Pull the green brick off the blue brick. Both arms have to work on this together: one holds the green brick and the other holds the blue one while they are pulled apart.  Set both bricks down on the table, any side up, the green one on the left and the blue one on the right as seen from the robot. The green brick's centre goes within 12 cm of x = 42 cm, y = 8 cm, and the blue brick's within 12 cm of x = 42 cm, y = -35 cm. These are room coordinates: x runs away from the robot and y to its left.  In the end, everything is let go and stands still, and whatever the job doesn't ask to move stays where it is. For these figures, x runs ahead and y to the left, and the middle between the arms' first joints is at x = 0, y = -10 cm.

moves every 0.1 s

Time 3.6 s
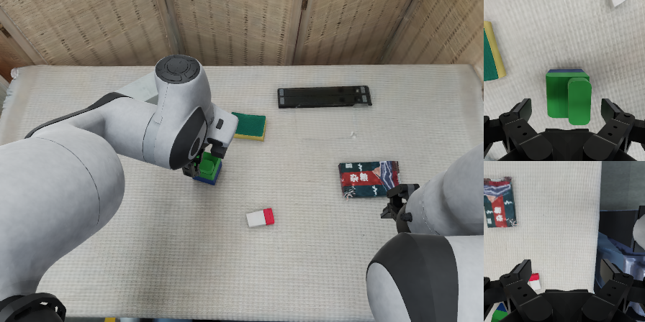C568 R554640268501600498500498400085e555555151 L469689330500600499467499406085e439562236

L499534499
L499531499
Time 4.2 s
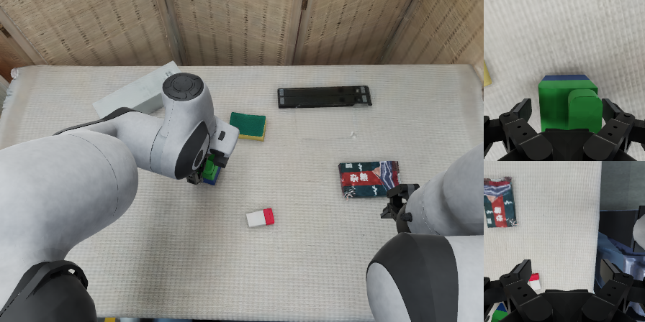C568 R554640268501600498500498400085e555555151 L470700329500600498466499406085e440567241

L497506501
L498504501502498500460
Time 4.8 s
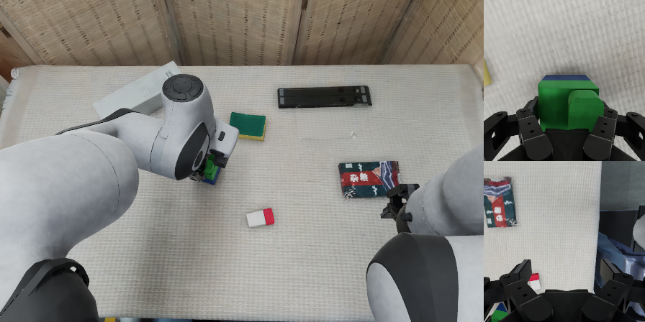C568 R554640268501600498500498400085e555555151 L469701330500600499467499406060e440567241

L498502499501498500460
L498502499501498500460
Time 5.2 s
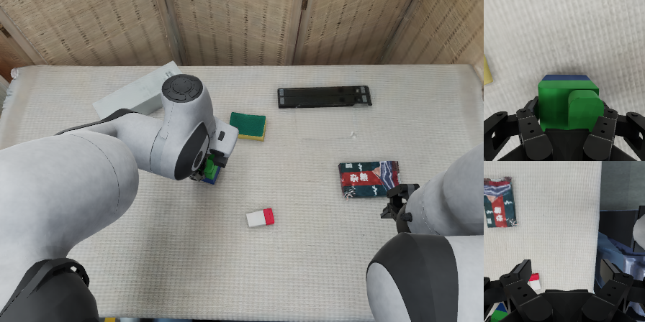C568 R554640268501600498500498400085e555555151 L469701330500600500468500405060e440567241

L498501498
L499501497
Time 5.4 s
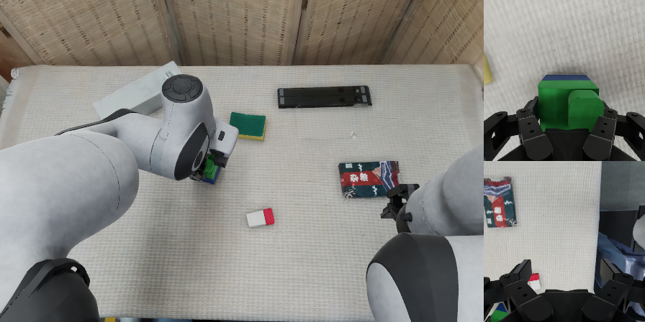C568 R554640268501600498500498400085e555555151 L469701330500600500468500405060e440567241

L499501497
R491501505500500502500 L499492497
R483503510500500504500 L499482496500500499490
R465506520500500508500 L502463492498496487490
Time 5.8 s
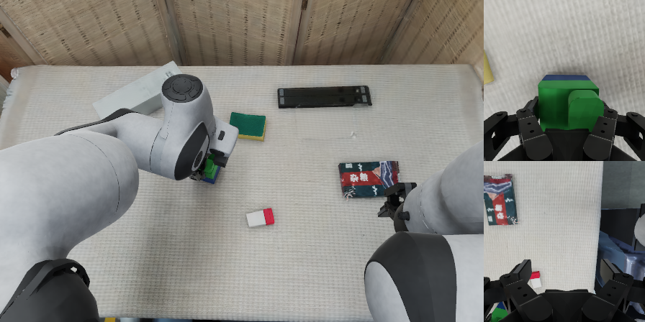C568 R552640269499600499500499400085e555554152 L470700331501600500469500405060e440566241

R451510529500500511500 L504444488495493475490
R436514538500500515500 L509429474493491462490
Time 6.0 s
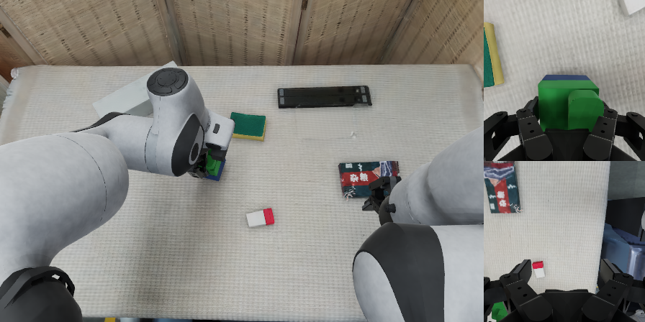C568 R545641273492600500501500400085e556553156 L472694330514599499475502403060e437564238

R428518543499500516500 L510420461492490456490
R423522545499500517500 L518430442493490453490
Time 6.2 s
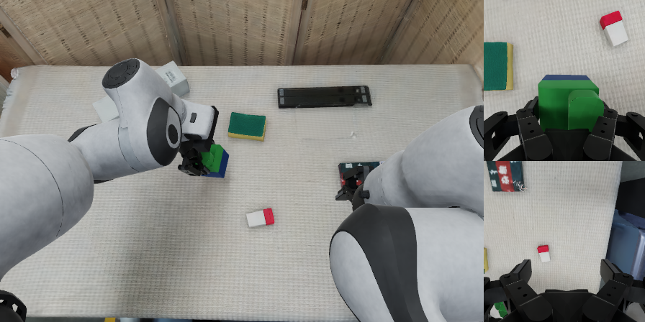C568 R534643278483599501502501400085e557550163 L473684327537593497483503402060e432560232

R422526546498500517500 L527442428493490452490
R427530543498500517500 L533462422494491454490
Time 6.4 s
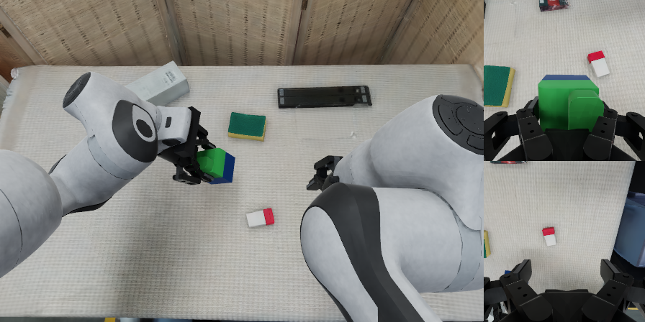C568 R522646284475597501501501400085e557548171 L477676318559580496491502400060e430555225

R433532539498499516500 L534476422495491456490
R447533531499498513500 L530484433497492462490
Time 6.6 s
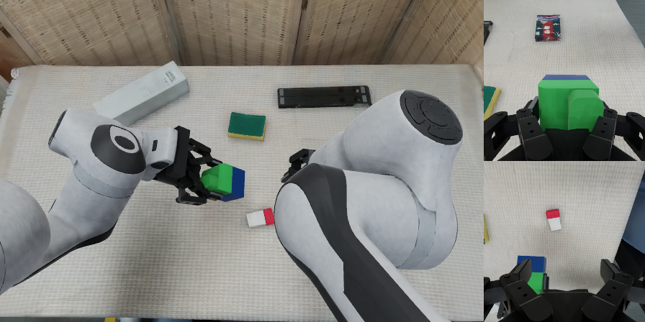C568 R512651289467594500501500400085e556547180 L483674306575566497496500400060e429553221

R458532525499498511500 L525487445499493467490
R472526517500499508500 L519486463501495476490
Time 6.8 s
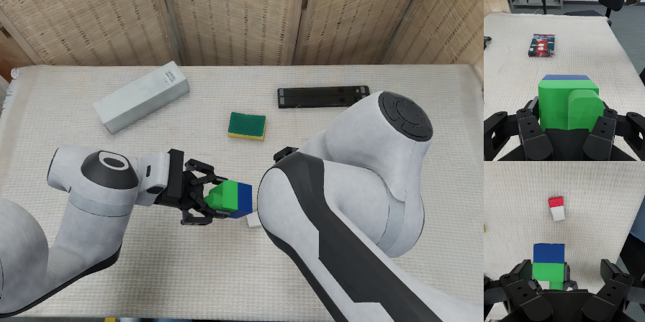C568 R507654291463593499502500400085e554547186 L485675299583556498500497400060e429553219

R481520511500499506500 L514484477503496482490
R489511507500499504500 L510482489504498488490
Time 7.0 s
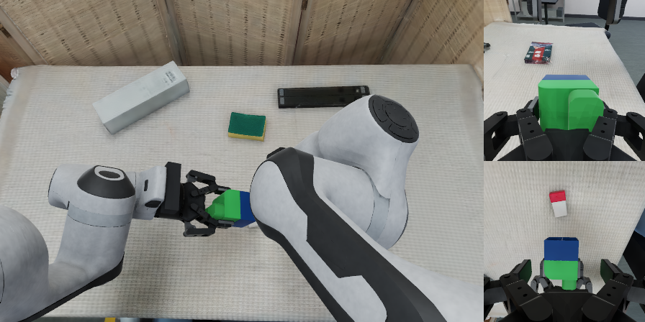C568 R504658293460592499502500400085e553547191 L487676294587549500502496400060e428553219

R494505504 L508481497504499491490
R496501503 L506481501505500493490
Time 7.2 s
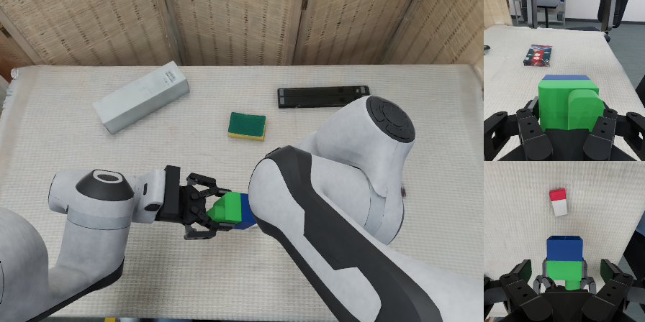C568 R503659293459591498502499400085e553547192 L488676293589546500503496400060e428553219

R497500503 L506481502505500494490
R497500502 L505482502505500495490
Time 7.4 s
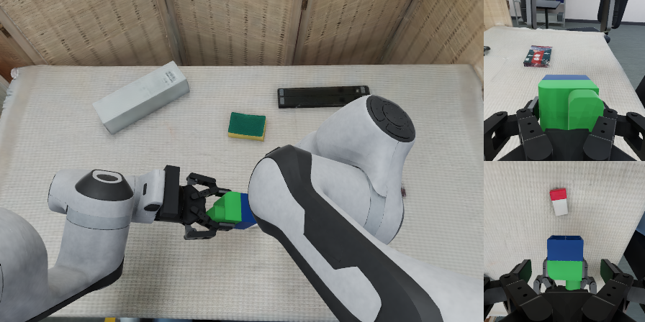C568 R503659293459591498502499400085e553547192 L488675293589546501503496400060e428552219

R498501502 L505482502505500495490
R498501502 L504485501504500496490
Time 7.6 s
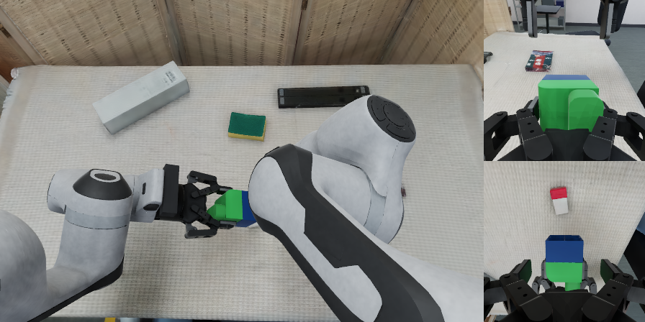C568 R502659293458591499503500400085e552547192 L489673294590544501502498400060e428552218

R499502502 L502490500502500498490
L501496499
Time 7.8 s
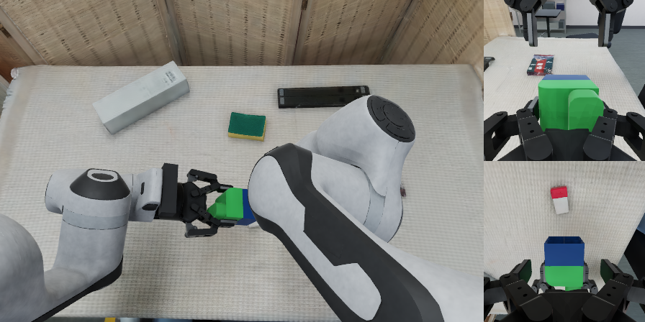C568 R502659293458591499503500400085e552547193 L489671294591542502502500400060e428552217

hold
hold
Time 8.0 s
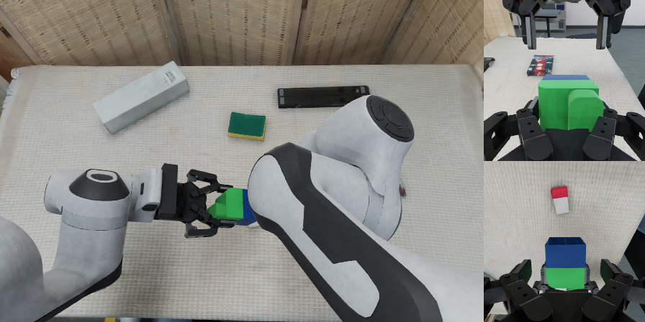C568 R502660294458591498503500400085e552547193 L489671294591542502502500400060e429551216

hold
hold
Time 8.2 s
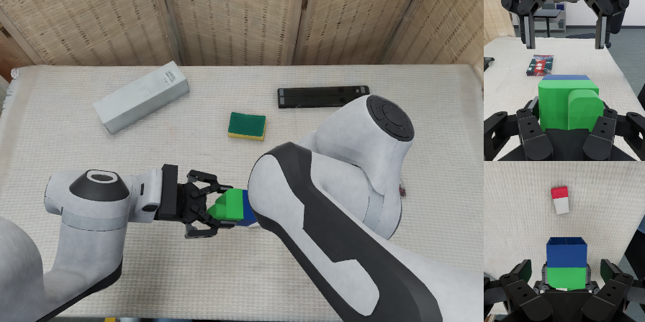C568 R502660294458591498503500400085e552547193 L489671293591542502502500400060e429551216

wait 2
R496508499
R492517498
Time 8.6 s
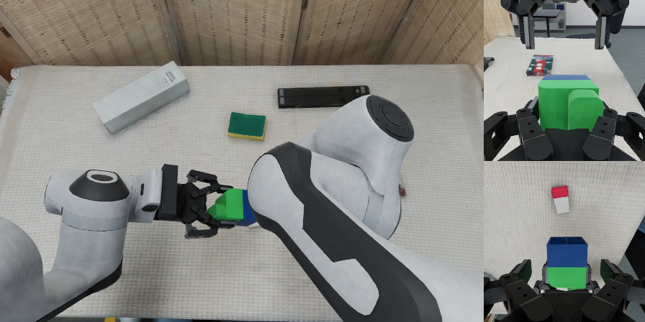C568 R502660294458591499503500400085e552547193 L489671293591542502502500400060e429551216

R488527498
R486535497
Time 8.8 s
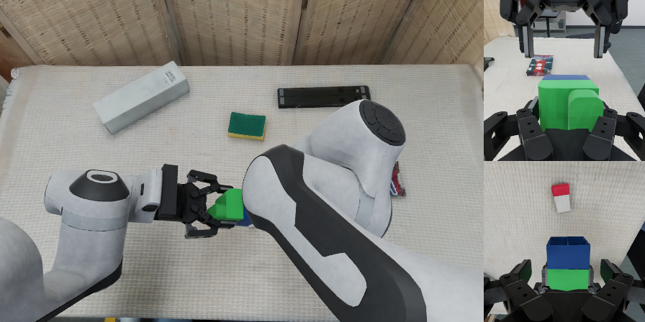C568 R500663294457590499503500400085e551547196 L489671293591542502502500400060e429551216

R486539496
R485539496
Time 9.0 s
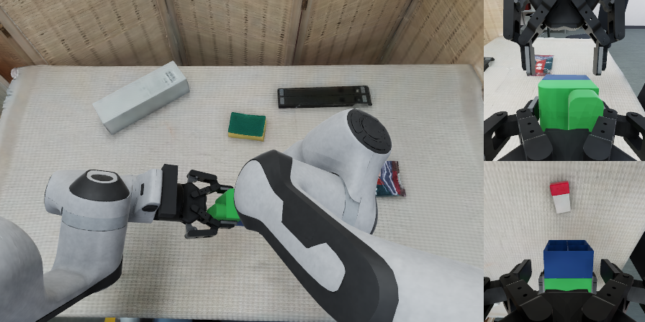C568 R498667294457590499503500400085e550548199 L489671293591542502502500400060e429551216

R487533497
R488528497
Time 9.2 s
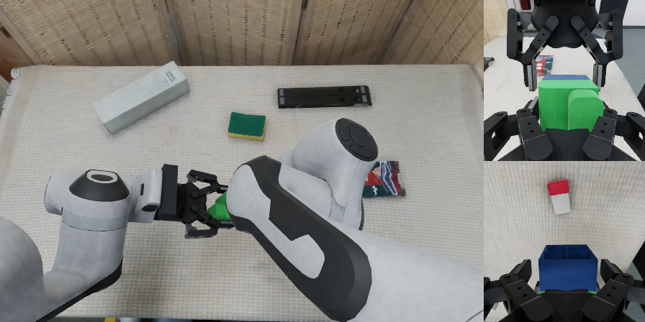C568 R495674294458591498503499400085e548548203 L489671293591542502502500400060e429551216

R491519498
R494512499
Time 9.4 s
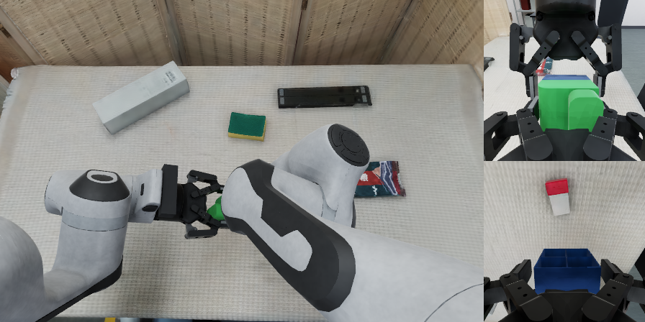C568 R494677293458591498503499400085e546549206 L489671293591542502502500400060e429552217

R495507499
R496504500
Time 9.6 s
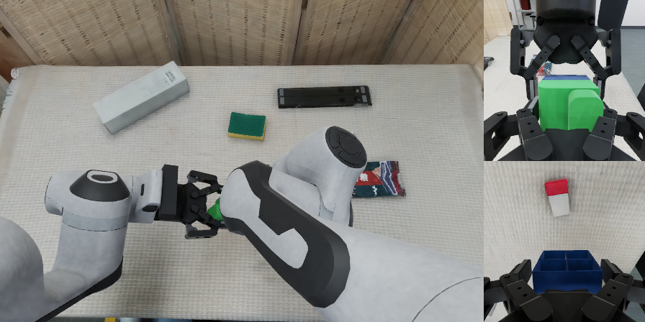C568 R494678293458591498503499400085e546549206 L489671293591542502502499400060e429552217

R496501500501500501460
R497500500501500501460
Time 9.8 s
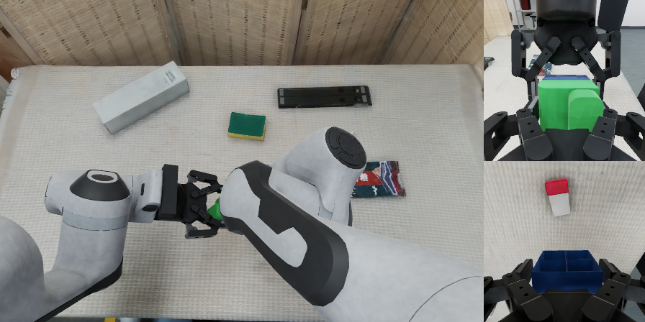C568 R494678293458591499503500400076e546549207 L489671293591542502502500400060e428552217

R497500499501500500460
R498499499500500500460
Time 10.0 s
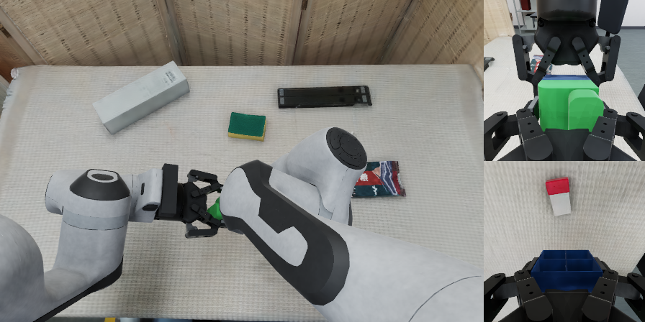C568 R494678294457590499502500400063e546549207 L489671294591542502502500400060e428552217

R498500498500500500460
R498500498500500500460
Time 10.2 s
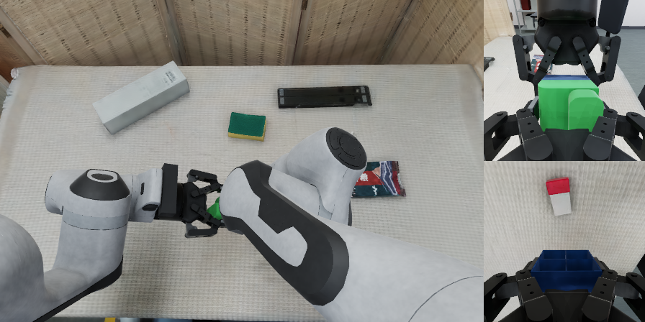C568 R494678294458591499502500400060e546549207 L489671294591542502503500400060e428552217

R498500498500500500460
R499500498500500500460
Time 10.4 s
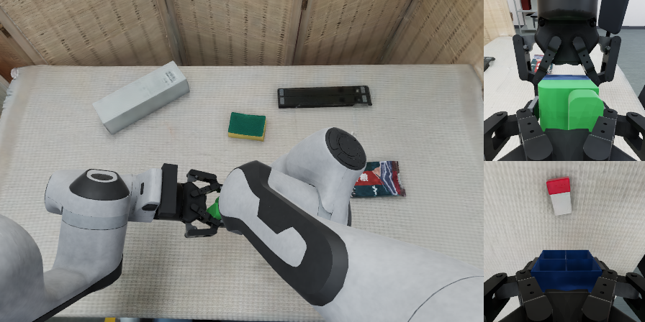C568 R494678294458591499503500400060e546549207 L489671294591542502503500400060e428552217

R499500497
R499500497
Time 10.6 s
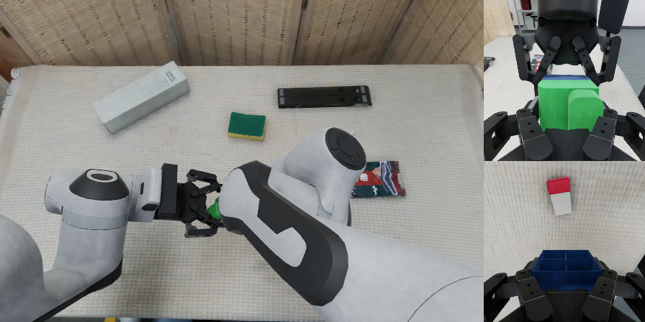C568 R494678294458591499502501400060e546549207 L489671294591542502503500400060e428552217

R499500497
R499500497
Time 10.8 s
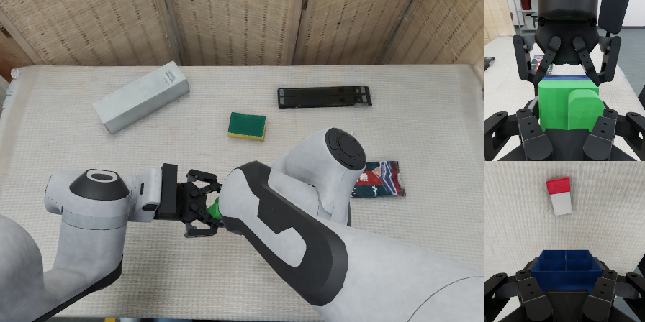C568 R494678294458591499502501400060e546549207 L489671294591542502503500400060e428552217

R499500497
R499499498
R499499498
R499499498
R501500499 L498499500
R503501500 L496498500
R507503500 L492496500
R510504500 L488495500
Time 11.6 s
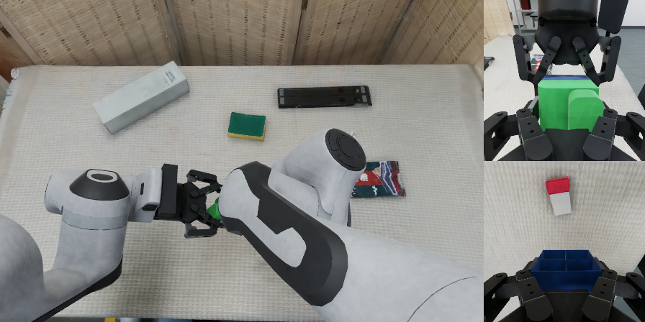C568 R494679293457590499502500400060e546549207 L489671294591542502502500400060e428552217

R515507500 L482491501
R521509501 L476488501
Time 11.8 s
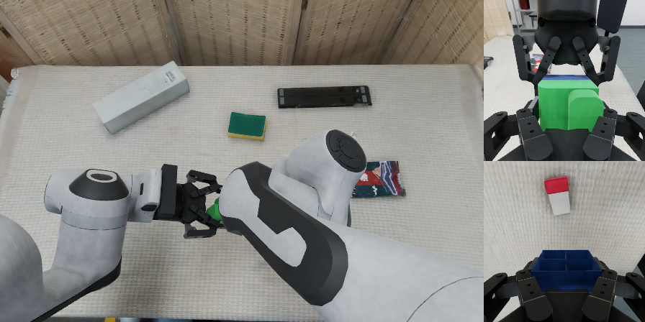C568 R493679293457590499502500400060e546549207 L489671293590543501501500400060e428552217

R528512502 L468484502
R536515502 L460480502
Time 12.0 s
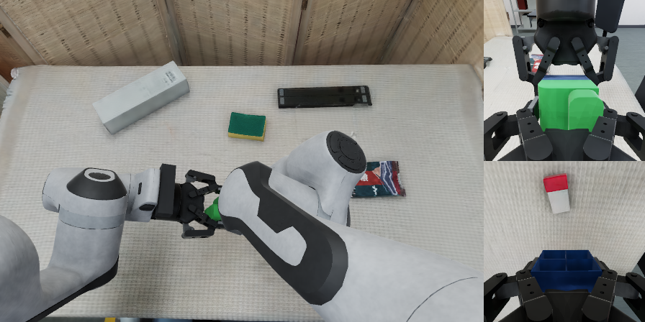C568 R493679293456590499502500400060e546549207 L488671293590543500500500400060e428552217

R546519503 L452476503
R556523503 L445472503500497499490
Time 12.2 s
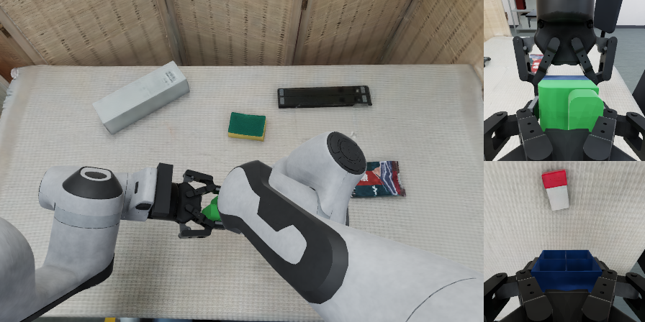C568 R491678293454589499501500400060e546549206 L486670293591542499499499400060e428552217

R567527504501499496490 L438469504500496500490
R577533504501499495490 L431466504501496500490
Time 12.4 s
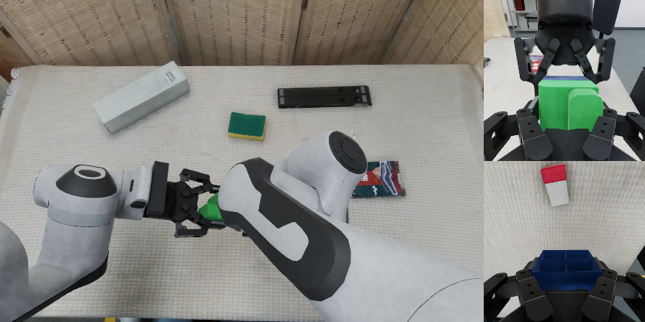C568 R490677293452588499501499400060e546549206 L485669293591542497498498400060e427551216

R596537503501499488490 L417468504502495509490
R616541501501499482490 L404469503502495517490
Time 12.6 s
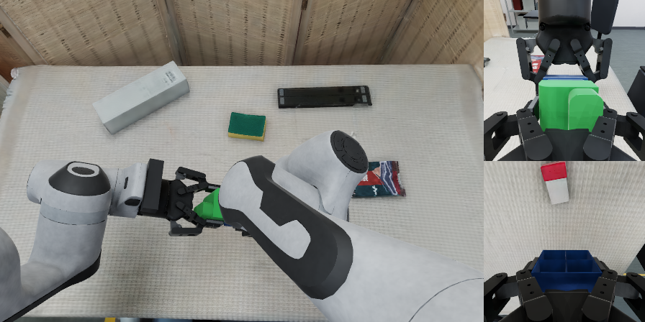C568 R490677293452588499501499400060e546549206 L483668293591542497497498400060e427551216

R500500500500500500490 L500500500500500500490
R500500500 L500500500
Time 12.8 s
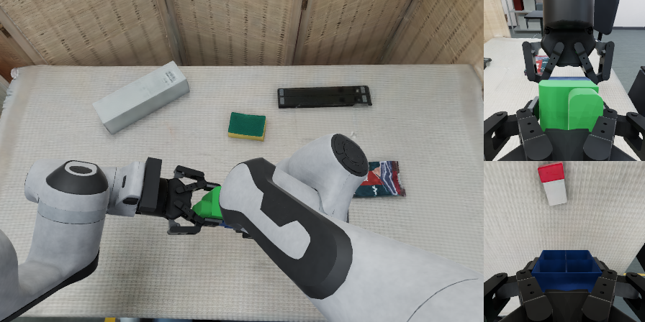C568 R490678292452587499501499400060e546549206 L482668293591542497498498400060e427551216

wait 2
R501499501500500499490 L499498501501499500490
R502499501500500497490 L498498501502497500490
R504500501 L495497501502497500490
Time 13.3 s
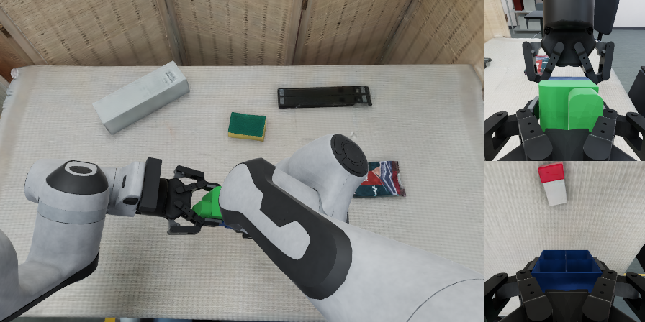C568 R490678292452588499501499400060e546549206 L482668293591542497498498400060e427551216

R506501501500500497490 L493495501502497500490
R510502501 L489493501502497500490
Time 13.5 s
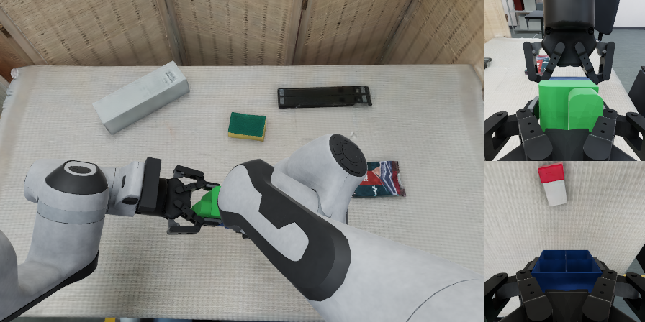C568 R490678292452588499501499400060e546549206 L482668294591542497498498400060e427551216

R513504501500500497490 L486491500502497500490
R518505502500501496490 L481489499502497500490
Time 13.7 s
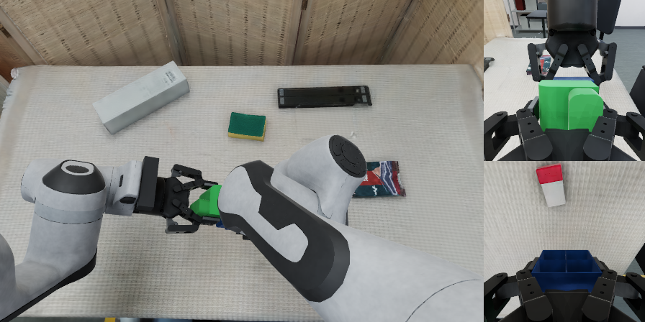C568 R491679291453588498502499400060e546549206 L481667294591542498499499400060e427551215

R523507503500501496490 L477486498502497500490
R528508504500501496490 L474484496
